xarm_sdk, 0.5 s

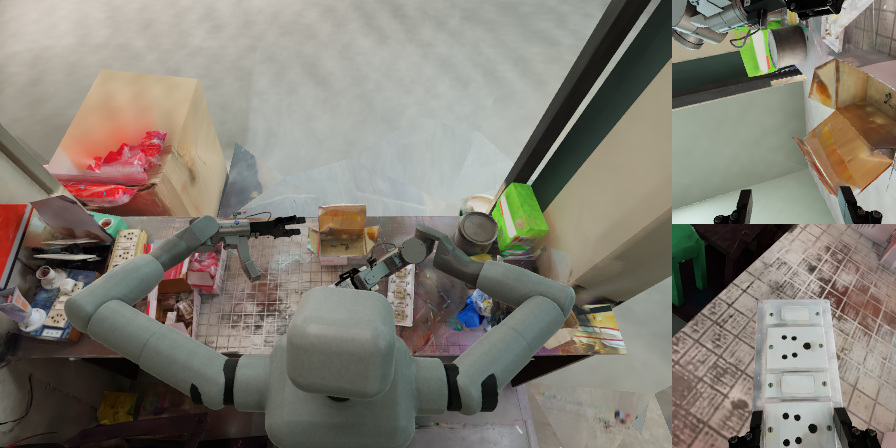R 294 -10 84, -24 71 -66, 80 54 28, 56. L 444 125 199, 24 -94 -24, 7 27 -96, 69. Camera -122 2 1182, 51 2 -86, 2 -100 0
right.set_servo_cartesian([294.1, -10.5, 83.9, 157.1, -44.1, 140.3])
right.set_gripper_position(677)
left.set_servo_cartesian([444.4, 125.0, 199.0, -104.2, 7.3, -167.6])
left.set_gripper_position(840)

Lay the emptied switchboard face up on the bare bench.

right.set_servo_cartesian([285.1, -5.8, 51.7, 157.8, -41.6, 141.3])
right.set_gripper_position(485)
left.set_servo_cartesian([445.6, 131.4, 193.2, -107.0, -1.5, -165.1])
left.set_gripper_position(848)
